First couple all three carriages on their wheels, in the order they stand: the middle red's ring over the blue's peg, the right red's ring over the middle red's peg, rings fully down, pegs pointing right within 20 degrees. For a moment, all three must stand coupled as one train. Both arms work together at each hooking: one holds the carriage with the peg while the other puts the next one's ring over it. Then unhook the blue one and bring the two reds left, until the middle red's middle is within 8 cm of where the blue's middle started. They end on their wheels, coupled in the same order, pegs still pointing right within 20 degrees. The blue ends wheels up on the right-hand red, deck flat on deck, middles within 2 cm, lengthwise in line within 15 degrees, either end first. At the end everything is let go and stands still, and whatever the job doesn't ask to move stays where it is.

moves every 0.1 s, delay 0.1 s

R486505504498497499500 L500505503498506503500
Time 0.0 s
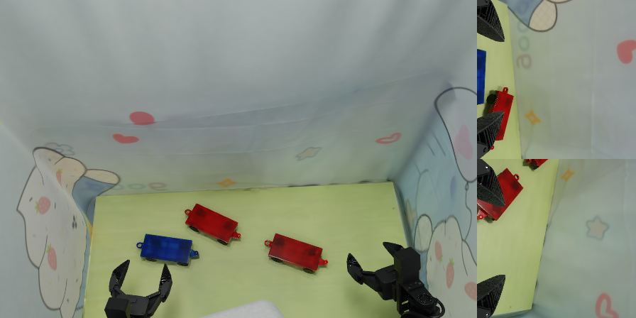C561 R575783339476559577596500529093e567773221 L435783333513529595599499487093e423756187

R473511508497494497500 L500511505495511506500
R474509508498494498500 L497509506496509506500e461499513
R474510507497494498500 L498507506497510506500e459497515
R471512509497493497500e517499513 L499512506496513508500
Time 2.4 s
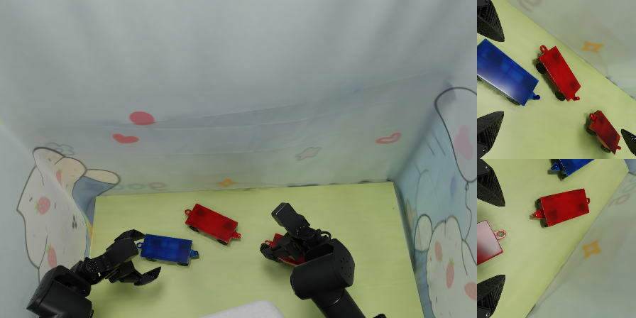C561 R514808357461581544570495571093e571771265 L435808344554574541543518412093e375745238

R472512509496494497500 L499513505495512507500
R475507508498494498500 L499509505496510506500
R475508507498494497500 L499509507497509505500
R471512508497494497500 L499512506495512506500
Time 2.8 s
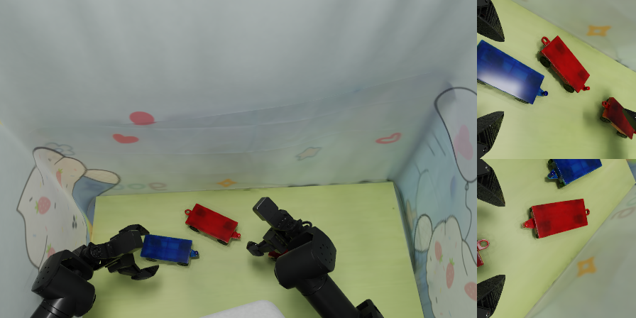C561 R505813360462584538565495576093e565769273 L435812346553580529528515405093e376745247

R474508507497494498500 L500510506496509505500
R477509508497495497500 L500509507497509505500
R472511510497494497500 L500512505495512506500
R475508506498494498500 L500509505496509505500
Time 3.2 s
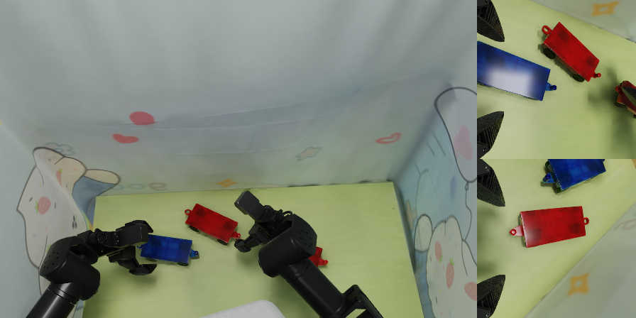C561 R494817364461587530557497582093e559766281 L434817348549586515511511401093e378746256

R479508507498495497500 L500508506496509505500
R477510507497495497500 L500510505496510505500
R475508506497495498500 L501509506497509505500
R487504504498497499500 L500506503498505503500
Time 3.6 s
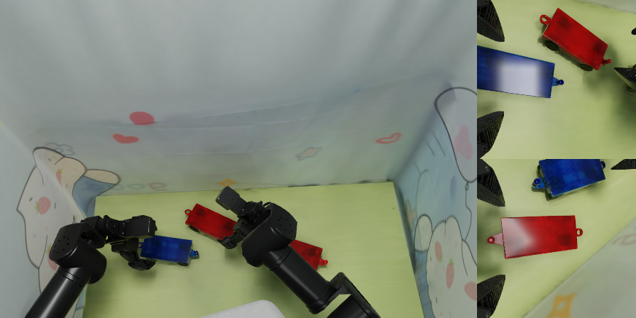C561 R486820366462589525552498585093e553763287 L434820349544589506499507400093e382746264

R490503504499497499500 L500504503498504502500
R489505504499497498500 L499505502498505503500
R487504503499497498500 L501505503498505503500
R490503503 L501504502498504502500
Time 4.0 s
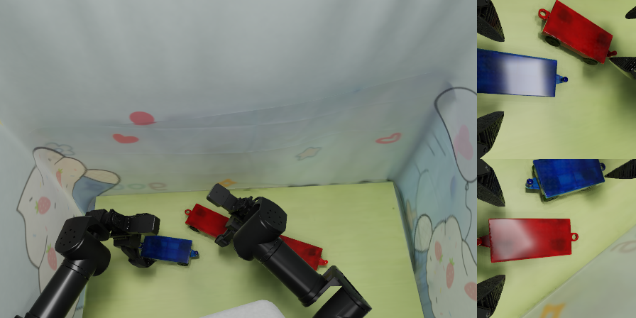C561 R480822368463590522548499588093e548759291 L434822351540591499491503400093e385747269

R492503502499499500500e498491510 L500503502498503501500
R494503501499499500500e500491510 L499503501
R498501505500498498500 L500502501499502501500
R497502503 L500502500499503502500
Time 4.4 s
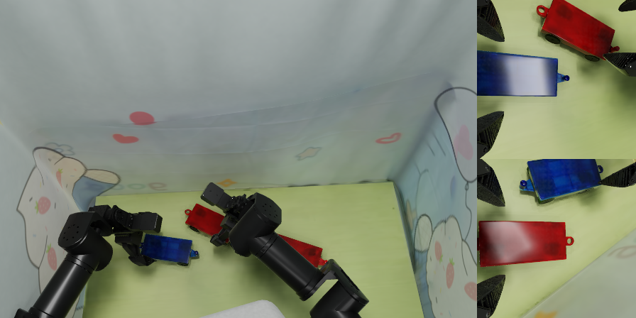C561 R478823368463591520547499588093e547757293 L434823351539592497488502401093e386747271

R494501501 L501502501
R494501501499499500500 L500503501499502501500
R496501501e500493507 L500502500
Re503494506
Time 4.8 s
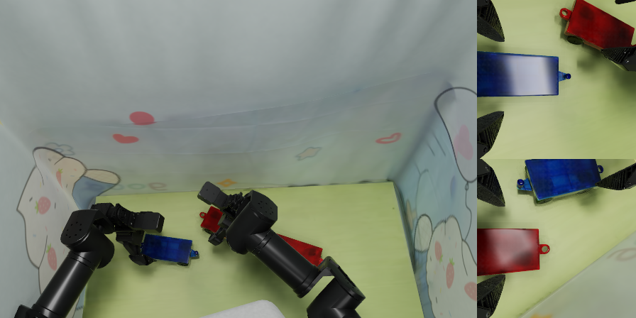C561 R475824368463591518545501589093e545755295 L434824352538593494484500401093e388747273

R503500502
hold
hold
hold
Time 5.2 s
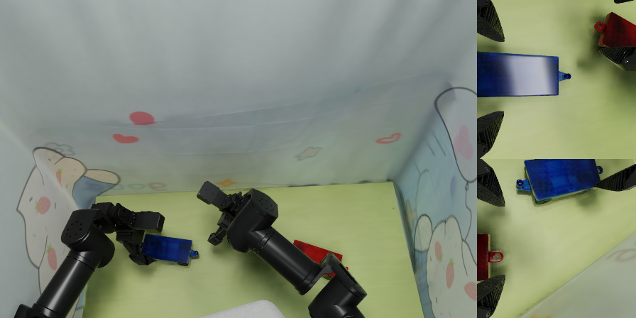C561 R476824369463591519545500589093e546754296 L434824351537593494484500401093e388747273

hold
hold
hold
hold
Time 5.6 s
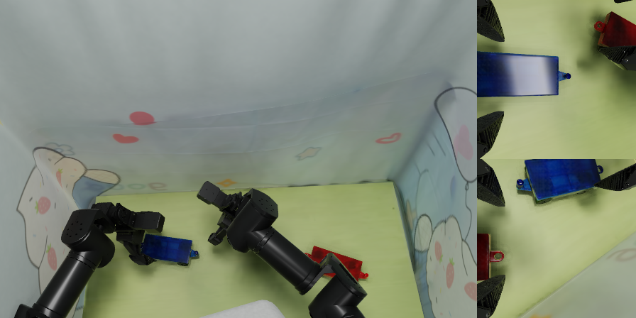C561 R476824369463591519545500589093e546754296 L434824351537593494484500401093e388747273

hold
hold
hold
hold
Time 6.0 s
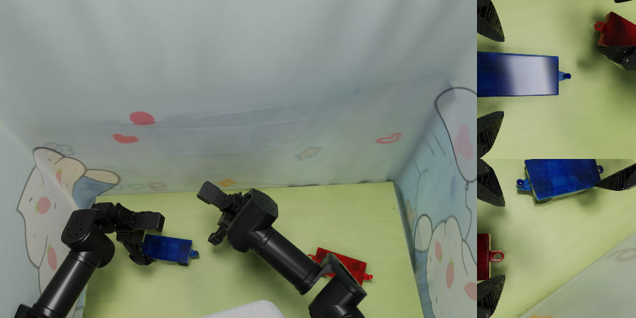C561 R476824369463591519545500589093e547755296 L434824351537593494484500401093e388747273

R514501496
R529502492
R533505490
R530504489
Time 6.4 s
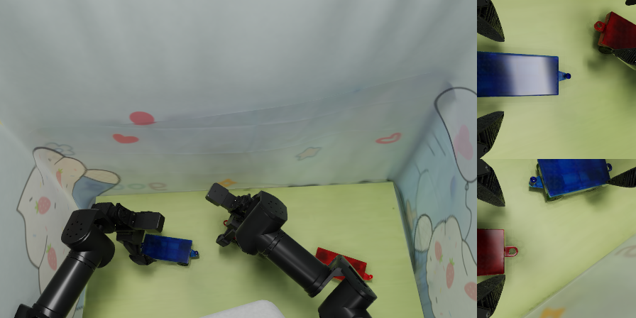C561 R484824367464591519545499589093e553756294 L434824351537593494484500401093e388747273

R530503489500499500500
R529504490
R517502493
R512501494e516499497
